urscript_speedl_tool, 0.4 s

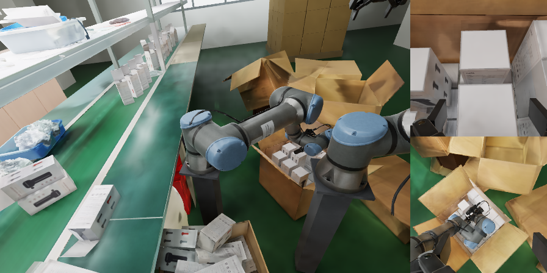R 560 151 809, 13 87 48, 96 2 -28, 87. L 534 970 1043, -25 80 54, 91 0 42, 88. Camera 1326, -8 59 80, 99 13 0

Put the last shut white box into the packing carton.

speedl(in_tool([0.000, 0.000, 0.000, 0.00, 0.00, 0.00]), a=5) # right
rq_move(1) # right
speedl(in_tool([0.035, 0.006, -0.039, 0.01, -0.10, 0.01]), a=5) # left
rq_move(0) # left
